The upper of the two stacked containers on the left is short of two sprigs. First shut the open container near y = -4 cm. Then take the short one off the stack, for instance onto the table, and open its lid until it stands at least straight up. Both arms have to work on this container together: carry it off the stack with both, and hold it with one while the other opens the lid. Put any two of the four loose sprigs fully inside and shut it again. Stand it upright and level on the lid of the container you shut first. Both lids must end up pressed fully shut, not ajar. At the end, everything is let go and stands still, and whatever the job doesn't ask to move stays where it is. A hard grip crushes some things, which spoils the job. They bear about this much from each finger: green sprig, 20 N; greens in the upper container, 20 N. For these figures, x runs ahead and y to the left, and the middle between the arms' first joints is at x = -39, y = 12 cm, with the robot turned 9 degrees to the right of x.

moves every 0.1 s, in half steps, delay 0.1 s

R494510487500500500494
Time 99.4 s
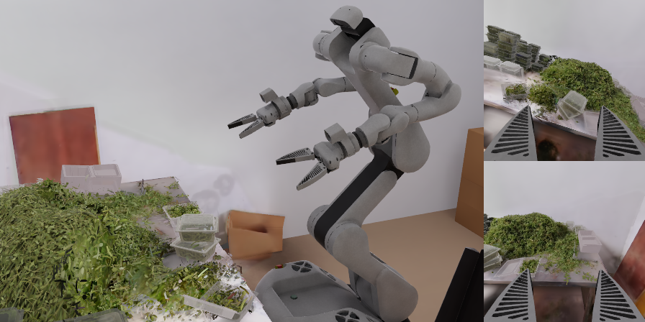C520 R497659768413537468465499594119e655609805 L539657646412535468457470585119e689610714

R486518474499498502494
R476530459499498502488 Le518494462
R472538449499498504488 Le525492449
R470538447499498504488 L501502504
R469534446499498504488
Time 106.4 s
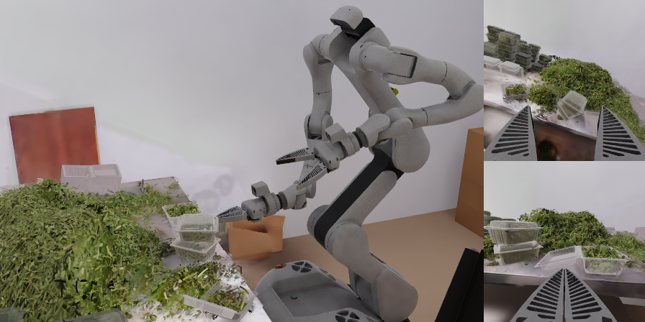C520 R482717690411507454454500589000e592655776 L539657646412535468457470585119e697604687

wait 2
R487502489
R473504480
R458498474
R454496475
R468492484
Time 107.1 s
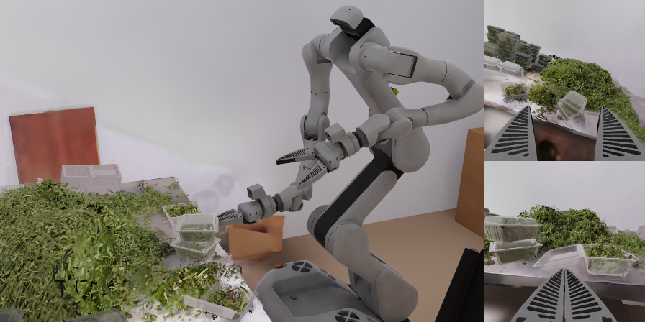C520 R478719687412508454454499589000e588654771 L539657646412535468457470585119e697604687

R478488490
R483490494
R488476493
R494462494
R503468503
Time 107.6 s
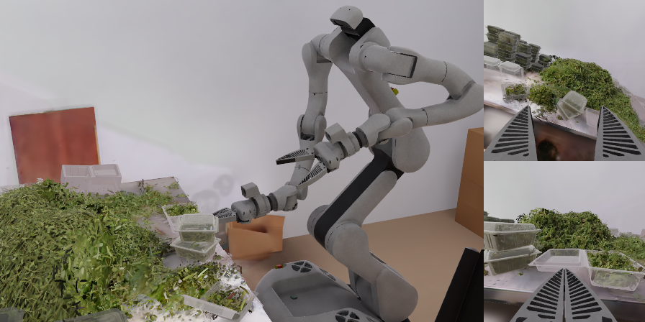C520 R473713684411507454454500589000e586654770 L539657646412535468457470585119e697604687

R505476508
R504488508
R502500505
R501504503
R501504503
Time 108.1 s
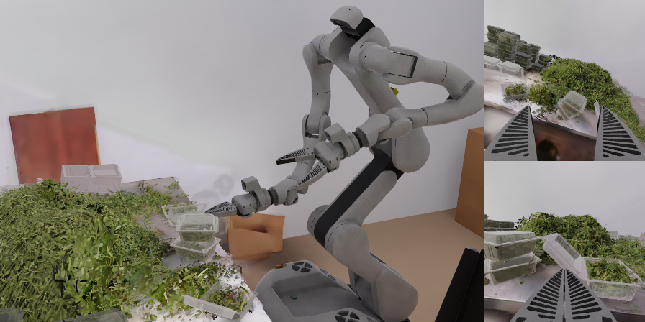C520 R473710685411507454454500589000e590655776 L539657646412535468457470585119e697604687

R501504503
hold
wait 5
R502494488493500495500
R507488475489502490500
R513476454480504480500
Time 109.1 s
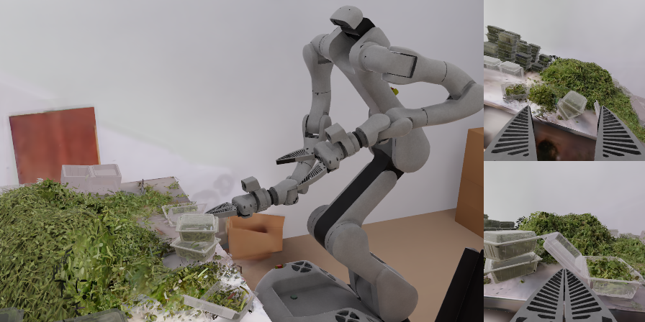C520 R474710684412508454454503589000e591655775 L539657646412535468457470585119e697604687

R517474440476506472500
R505478446472506473500
R490486458468506476500
R474492471467506479500
R464486476466506483500
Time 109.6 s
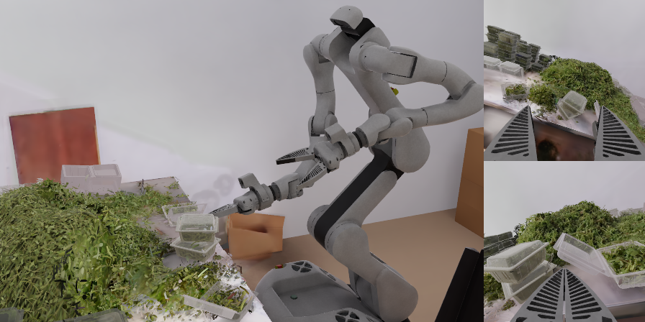C520 R475707673412517455462533587000e596652769 L539657646412535468457470585119e697604687

R470478489466510483500
R481468495466510483500
R489464500466510483500e508500503
R496472505466512481500e510502508
R495472509468512482500
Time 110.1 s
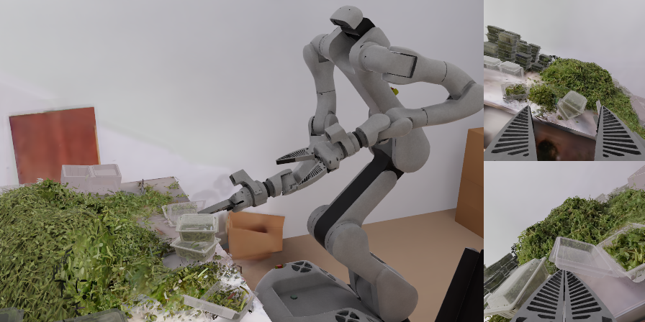C520 R469702672411518457477562575000e596651765 L539657646412535468457470585119e697604687

R494474511466512483500
R495478509466512483500
R494478511466512481500
R493476514466512481500e509502510
R495478515466512481500e506504513
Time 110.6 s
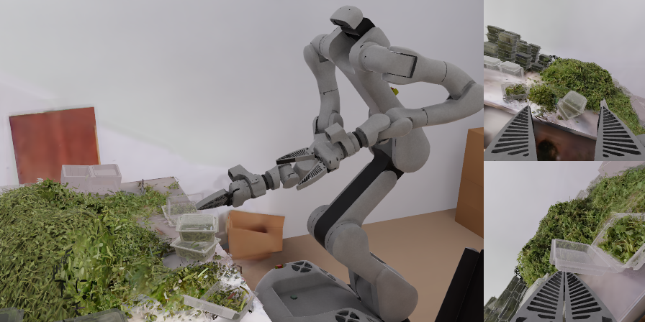C520 R468697675410521461498586551000e600649764 L539657646412535468457470585119e697604687

R487478523469514485500
R487476523468516484500
R487478525468516482500
R484478526469514480500e502504511
R479484529473512475500e492510521
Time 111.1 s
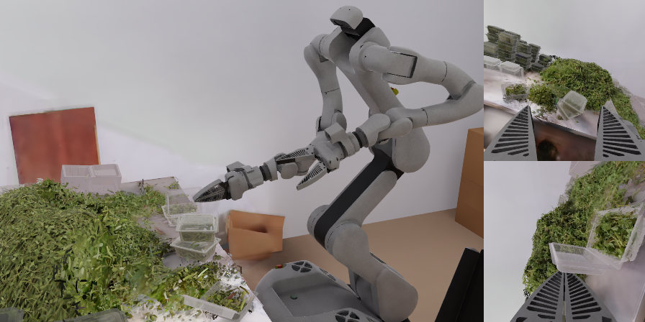C520 R465693681409525467516595528000e602649765 L539657646412535468457470585119e697604687

R470480536477512475500
R459482543486508474500
R456490546496504471500
R471488528500500483500e463516519
R474494525502498488500e459516524
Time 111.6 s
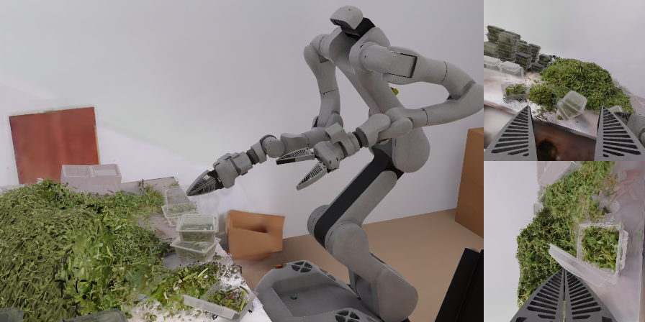C520 R457692692415543470541590514000e598651769 L539657646412535468457470585119e697604687

R466514545505500485500
R467506537504500489500
R480514525503498492500
R487526525502498494500
R488530528502498494500
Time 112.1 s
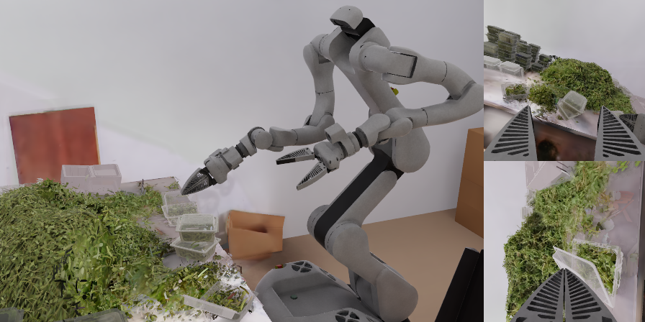C520 R452697701419552472549585517000e592654772 L539657646412535468457470585119e697604687

R494516511
R496516505
R497522503
R496520505501500498500
R499518502
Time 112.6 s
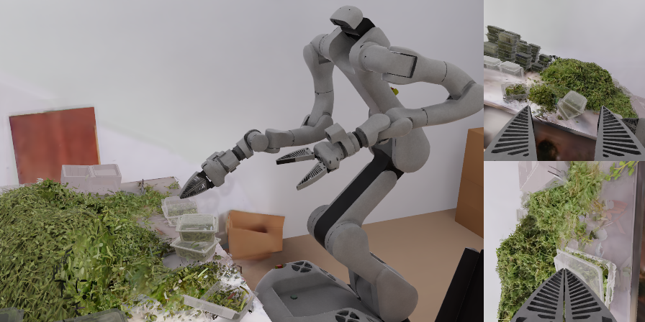C520 R450703706421554472551584518000e590655775 L539657646412535468457470585119e697604687

R500514500
R498510499
R499510497
R499508497
R501508498
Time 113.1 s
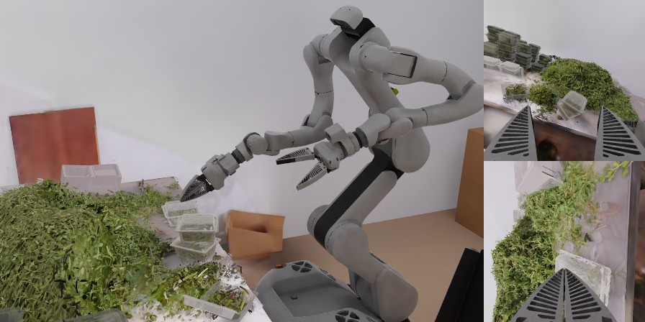C520 R450706707421555473551584518000e590655775 L539657646412535468457470585119e697604687

R499508497
R501510496
R501504496
R501502496
R501502496
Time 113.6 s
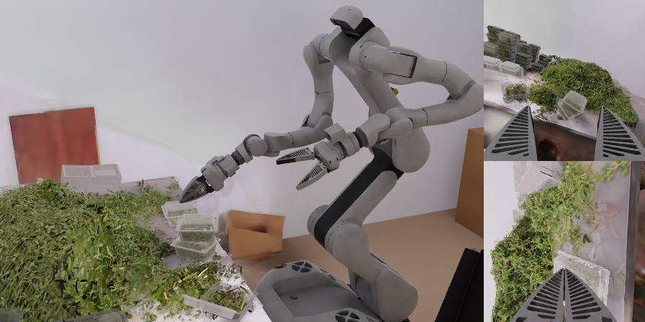C520 R449707707421554473551584518000e591655775 L539657646412535468457470585119e697604687

R503502497
R503502497
R501502496
R501502496
hold
R506486494499498502500 L495504496496502501494
R510472491499498504500 L491506495489504500494
R525456477497496509532 L484508492480508503488
R538450467493496512532 L479512492475512506488
R530464477494498511520 L483512494482510504488
R534480472496500511500 L485510495483510505488
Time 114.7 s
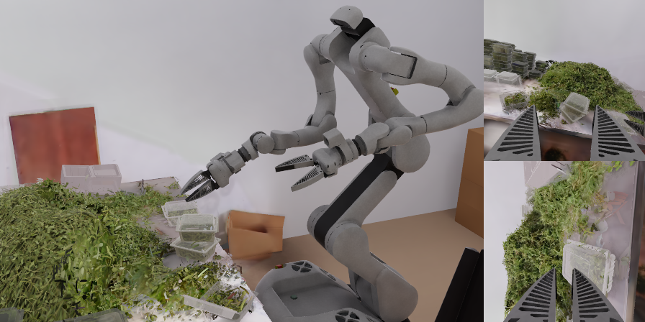C520 R455699701418548468545588517030e596654776 L537660644409529469463482591098e695608683

R545484459495498513500 L482508491479510505488
R554492451493498512500 L480512491475510504488
R552494455495498513500 L479510492475510504488
R555496454496498511500 L479512492477512504488
R553496453493498512500 L479512492477512504488
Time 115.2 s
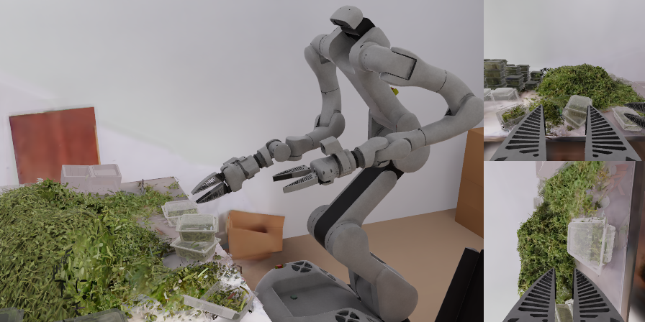C520 R466696690415538464535593514031e604652775 L533663642406521472471498596073e692613679

R534498472495500509500 L485506495486508503488
R536500473497500508500 L487504495486506503488
R545492459496498511500 L483508494480508503488
R555492450495498513500 L481512493477510504488
R534496470497500509500 L484506496486508503488
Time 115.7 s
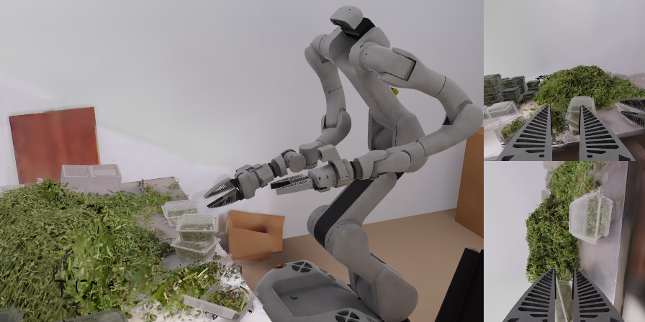C520 R477695680413528461526596511031e609649772 L530666640404514476478513597048e689618674

R534496470497500508500e500498494 L485506495484508503488
R545492459496498511500e499498491 L483508494480510503492
R545488453495498515500 L482512491477510504500
R526490469497498509500 L485506495484508503500
R524492462496498511500 L483508494482508504500
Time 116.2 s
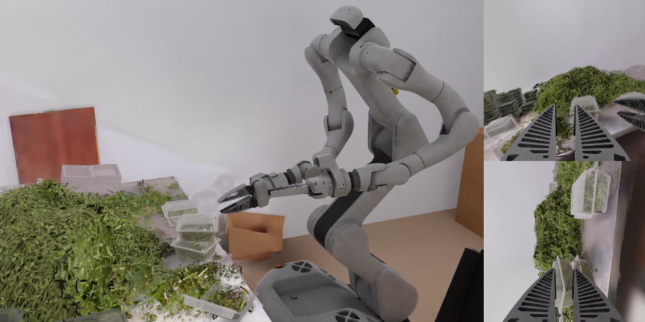C520 R488695670412520458519598508031e611647768 L527669638402508481484528595032e684623669

R529490449492498516500 L479512492475512506500
R529492449493498514500e477494464 L482512491477510504500
R514496450495498515500e461494456 L478512490475512504500
R497498450495496519500 L473516486468514505500
R495494456495496515500 L470516483464516506500
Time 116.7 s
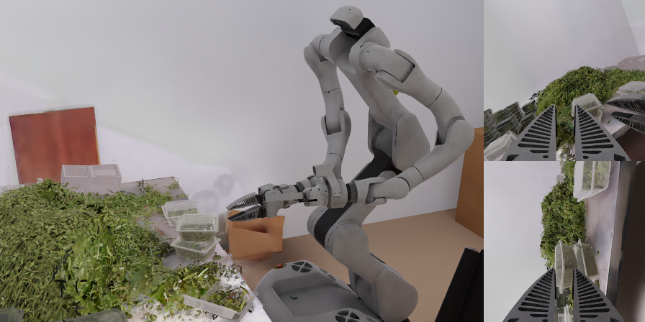C520 R495698658411507455506600503031e606645759 L522674636400502491493549587032e676629661

R496490464495498509500 L470516483463516508500
R497488480498500506500 L470516483465516509500
R496488488e485506501 L470516483466516507500
R495490496e487512512 L468514482464516506500
R488486504 L468514482464516506500
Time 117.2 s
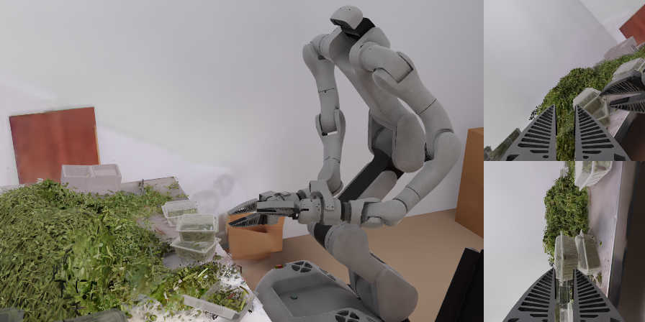C520 R496698653411504454504600501031e600642751 L517679633400497504500572570032e664634651

R493486502 L468514482465516509500
R496488501 L468514482465516509500
R498496499 L468512482466516507500
L467512479466514507500
Re491512514 L467512479466514507500
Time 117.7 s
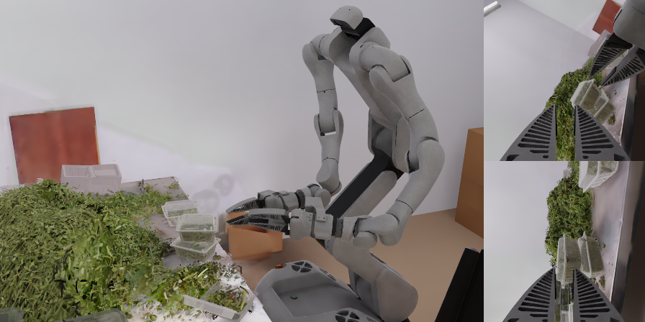C520 R495697654411502454502600501031e599643752 L510686629402496521505591540032e645635639

Re488514515 L467512479465516509500
R490492505 L468510478463516508500
L466506471463514508500
R504504499 L463508472466512507500
R504508499 L460510475468510507500
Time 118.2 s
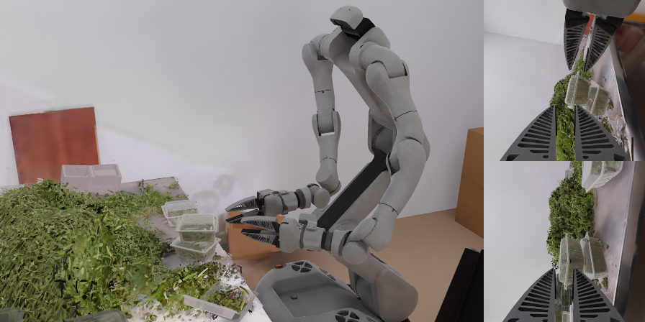C520 R494696654411501454501600501031e597644754 L505691627406499535504599514032e628631629

R503504499 L471500481481506506500
Re490510511 L471496487492502504500
Re489510513 L475506499495502502500
R492494504 L473508503495500502500
L478506503495500502500
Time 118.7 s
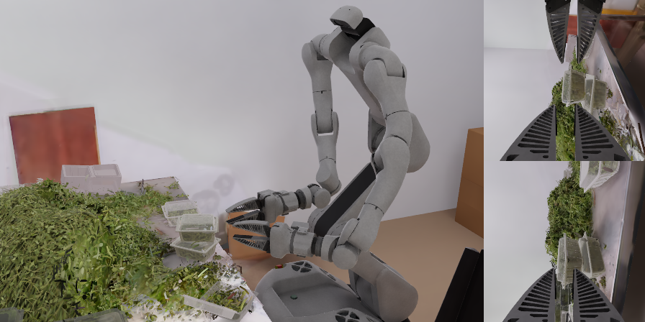C520 R494696654411502454502600501031e596645755 L499694625408501539502600501032e616629626

R503502499 L482506504
R503502497 L489502502
L490502503
Re492508510 L490502503
Re491508512 L487502502
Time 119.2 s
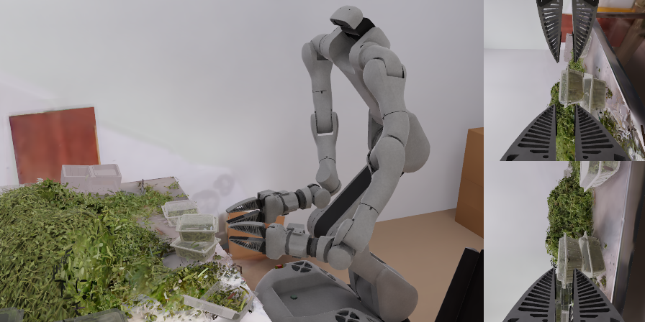C520 R495697653411502454502600501031e596646755 L497696626408502539502600500032e613629626

R492496504 L487502502
L489500502
L491498501
L494498498
L497498497
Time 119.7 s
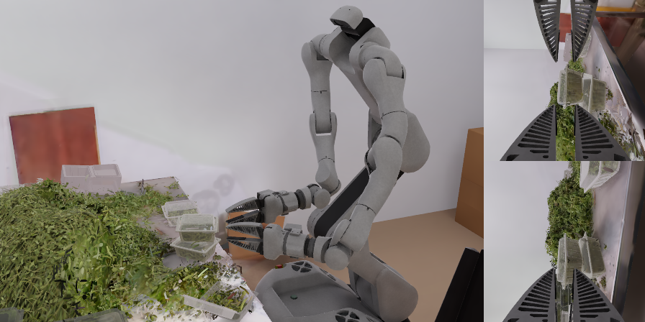C520 R494697654411502454502600501031e594646756 L495696627408502539502600500032e611629626

L497498497
L497498497
hold
hold
hold
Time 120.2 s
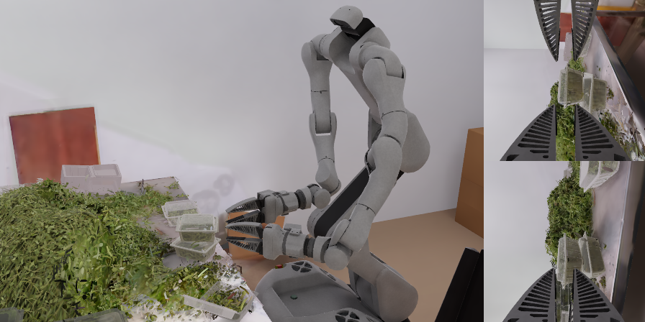C520 R494697654411502454502600501031e594646755 L494696627408502538502600499032e610629626

hold
R488500493 L486500503
R476500485 L473500509
R468498478 L463498514
R467498475 L460500517
R470498478 L467500516e485504505
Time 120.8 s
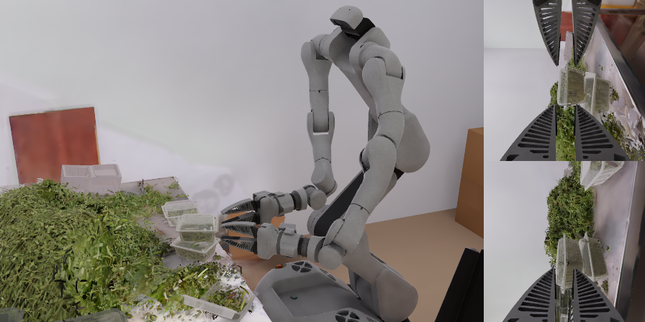C520 R490697652411502454502600502031e591644752 L489696628408502538502600500032e606629627

R475496480e478488479 L472498513e494504504
R487496489498498499495e486496493 L486500516503500499494
R492490493499498502495 L494500511501500498494e503498497
R503508499499500497494 L503504510501502498488e498494495
R507510498501500498494 L506506494496500499488
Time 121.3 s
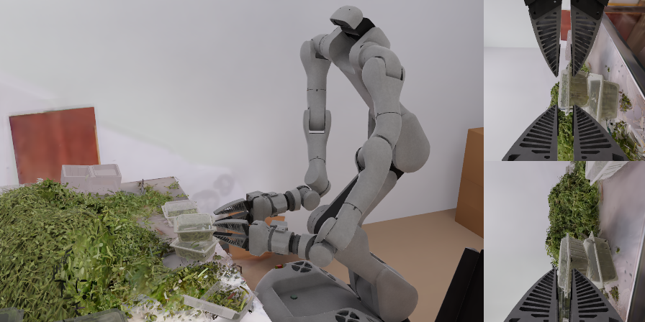C520 R485695649411501454501600501025e587642747 L485696631408502538502600500023e604630628

R505506498501498498494e499504504 L501500498500500500489
R501502498498498499494e497506508 L502506507501502498492
R503508503501500498494 L501502503500500500493
R501502498500500500494 L500500500500500500494
R499496497500500500495 L500500500500500500495
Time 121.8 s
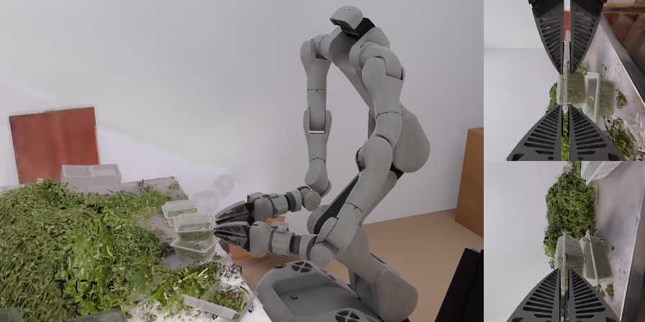C520 R486697649411502454502600501012e588642748 L485696630408502538502600499010e604629628

R498498499500500500495 L501500498500500500495
R499500502500500500495 L501500498500500500504
hold
hold
hold
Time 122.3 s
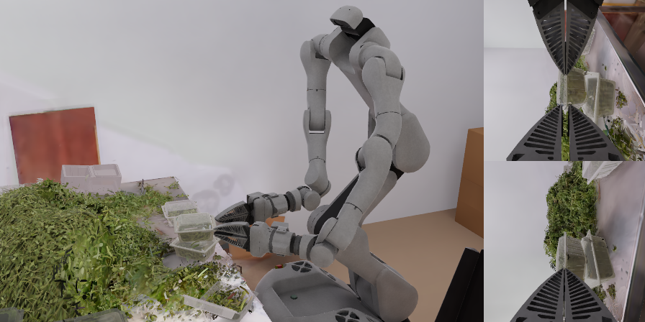C520 R485696649411502454502600501000e587643749 L485696630408502538502600499010e606629627

hold
R502492501 L499492502
R502484501 L499484502
R501476503 L503472503
R501470503 L505466504
R501482504 L507480505
R501496504 L506498506
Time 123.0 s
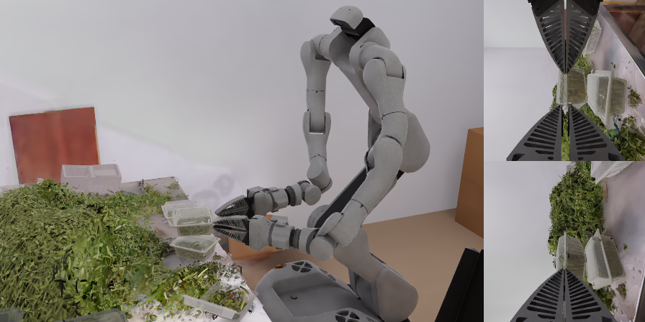C520 R485690649411502454502600500000e588646753 L485690630408502538502600499010e612630627

hold
hold
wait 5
R502500501500500500523
R504500501500500500523
R498502506500500500515
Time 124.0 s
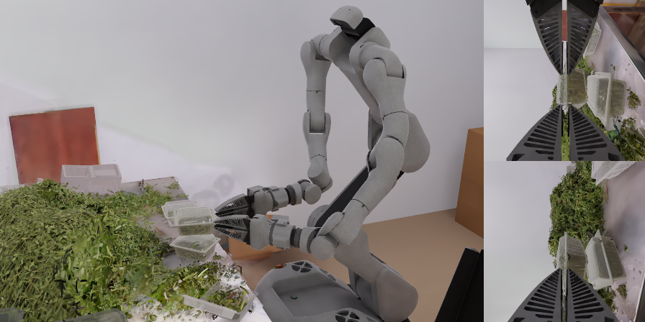C520 R486690649411502454502600501020e588647755 L485690630408502538502600499010e613630627

R492502510
R491502512
R495500509
R494500506
R490502505
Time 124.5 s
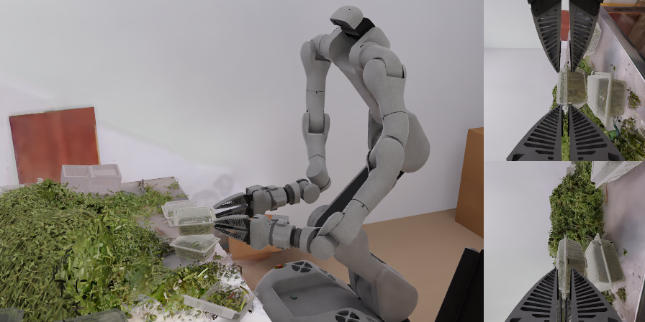C520 R484691651411502454502600501022e587648757 L485690630408502538502600499010e613630627

R490500503
R492498499e484502503
R491496497e483502500
R487488500499500504495
R492492499499500502495
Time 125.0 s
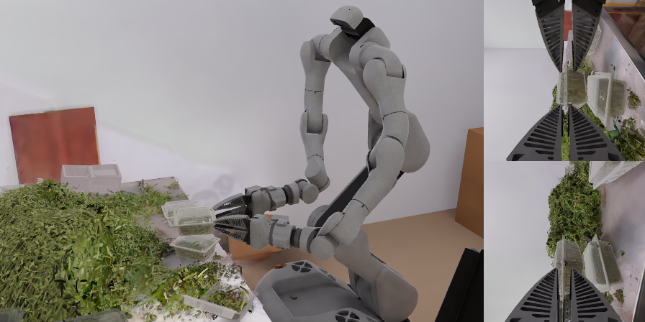C520 R484692651411503454502600501021e586649758 L485690630408502538502600499010e613630627

R496496499500500500494
R496496499500500500494
R496498501500500500494
R498500499500500500495
R498500499500500500495
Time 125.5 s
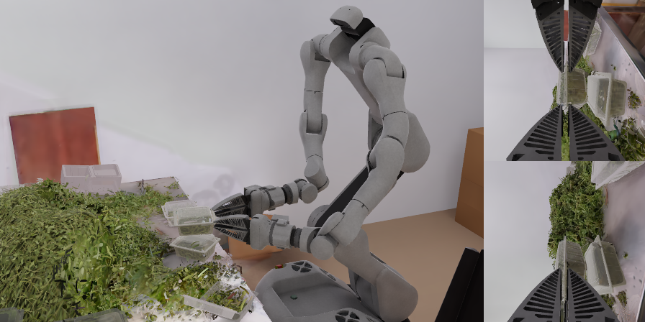C520 R483691651412502453502600501008e585649758 L485690630408502538502600499010e613630627

R500498500500500500495
R500498500500500500495
R500500500500500500495
R500500500500500500507
hold
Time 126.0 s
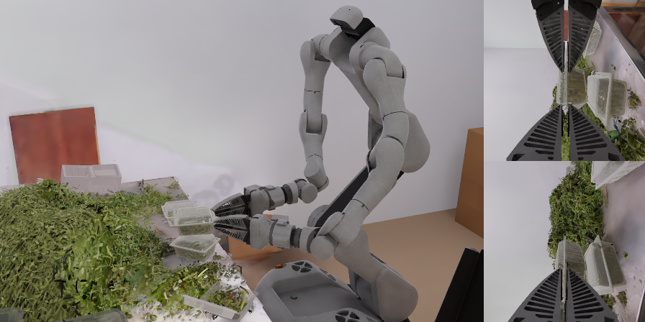C520 R483691651412502453502600501007e585649758 L485690630408502538502600499010e613630627

hold
hold
hold
R500514500 L500514500
R500528500 L500528500
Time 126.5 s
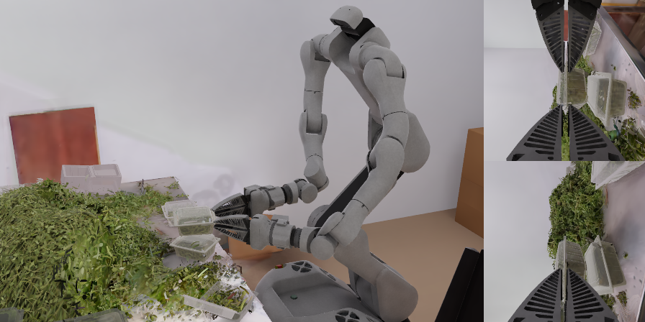C520 R483691651411502454502600501007e585649758 L485691630408502538502600499010e612630627

R501528498 L497526497
R499520496 L494516494
R499512496 L494508494
R501506496 L493504495
R503506497 L495502496500498500514
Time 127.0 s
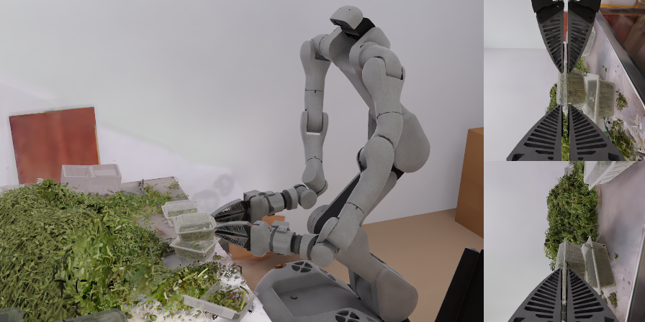C520 R483696652411502454501600501007e585646753 L486696631408502539502600500010e605629628

R503504497 L497500497500500500514
L499498497499500502510
L497500497
hold
Le507500498
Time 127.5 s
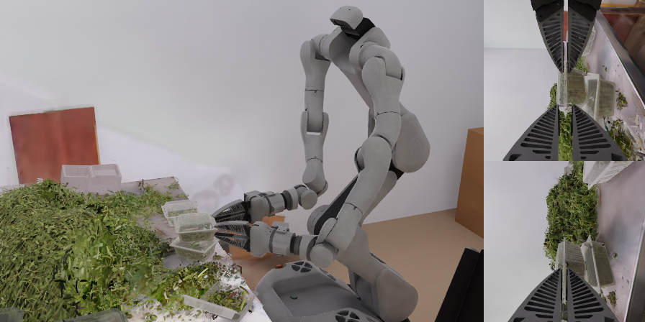C520 R483696651411502453502600501007e586646753 L485696631408502539502600500022e603629628

Le509500499
L501502509
L500506511
L498500506
L499498504
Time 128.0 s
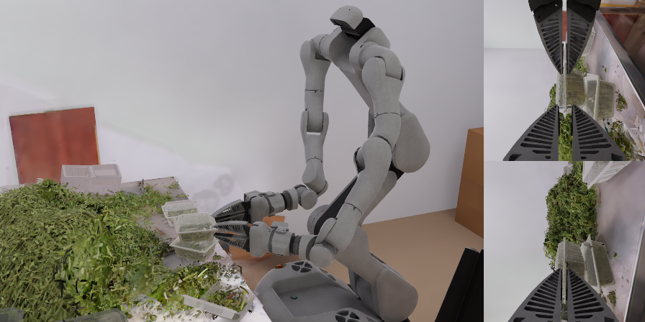C520 R483696651412502453502600501007e586646753 L485697632408502539502600500022e604630628

L499498502498500499494
L498498499498500499494
L501496498500500500489e497494497
L499496497499500502491
L498496493497500501492
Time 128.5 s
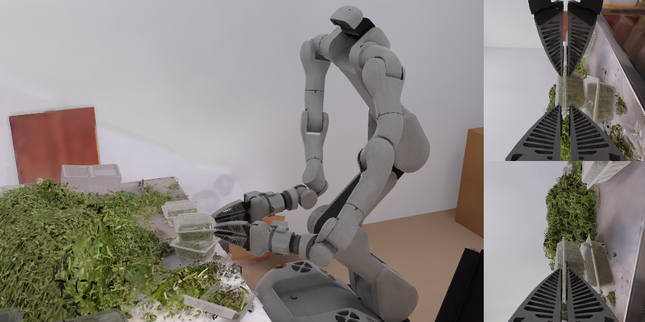C520 R483697651411502454502600501007e586646753 L485697633408502539502600500012e606630628

L496496492497498501494
L498496493499498502494
L498496493499500502495
L498496493500500500504
R499490502 L498488495e520502497
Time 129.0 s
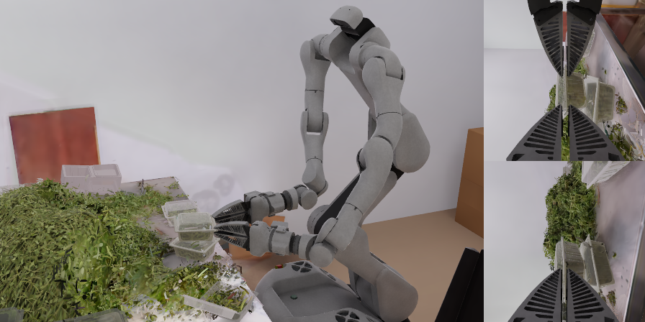C520 R483697651411502454502600501007e585646753 L485697633408502539502600500010e606630628

R499482502 L499480496
R501472503e486516527 L503472499
R502468505e483518530 L503466499
R494474504 L503476499
R494492504 L504490501
